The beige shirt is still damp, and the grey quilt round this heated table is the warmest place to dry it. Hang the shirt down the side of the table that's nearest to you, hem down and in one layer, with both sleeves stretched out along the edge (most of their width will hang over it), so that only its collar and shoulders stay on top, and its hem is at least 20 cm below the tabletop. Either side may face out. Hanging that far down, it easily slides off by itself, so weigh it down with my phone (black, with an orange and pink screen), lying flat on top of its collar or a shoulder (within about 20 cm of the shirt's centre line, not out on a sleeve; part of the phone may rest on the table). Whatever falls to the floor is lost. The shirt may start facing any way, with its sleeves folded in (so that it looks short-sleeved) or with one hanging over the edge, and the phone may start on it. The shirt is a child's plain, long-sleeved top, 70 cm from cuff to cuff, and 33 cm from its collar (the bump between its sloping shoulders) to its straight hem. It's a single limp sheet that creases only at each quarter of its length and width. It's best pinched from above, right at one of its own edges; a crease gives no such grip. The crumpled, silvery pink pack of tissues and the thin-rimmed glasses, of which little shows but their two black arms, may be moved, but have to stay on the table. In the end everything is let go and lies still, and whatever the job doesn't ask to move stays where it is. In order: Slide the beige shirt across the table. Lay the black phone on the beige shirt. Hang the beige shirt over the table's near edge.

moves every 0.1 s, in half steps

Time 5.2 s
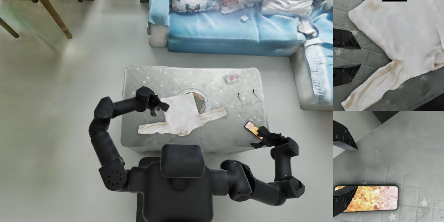C572 R666833300483598513563500578081e635729224 L483818348507600497445502417035e423711303

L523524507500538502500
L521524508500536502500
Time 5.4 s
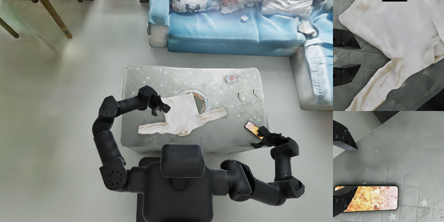C572 R666833300483598513563500578081e635729224 L485820349506600497434502425035e427712305

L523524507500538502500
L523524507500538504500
